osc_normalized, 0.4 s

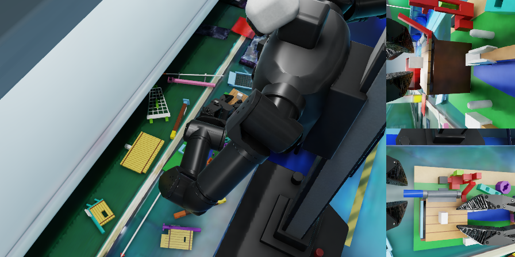R 154 -261 121, 4 40 -92, 99 -12 -1, 22. L 210 -162 109, -10 -88 -47, 99 -11 1, 27. Camera -68 731 1265, 26 -50 -83, -89 -46 0

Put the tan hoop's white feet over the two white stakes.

[0.101, -0.059, 0.100, 0.141, -0.041, -0.068, 0.52, 0.108, 0.150, 0.015, 0.115, -0.043, 0.044, 0.39]
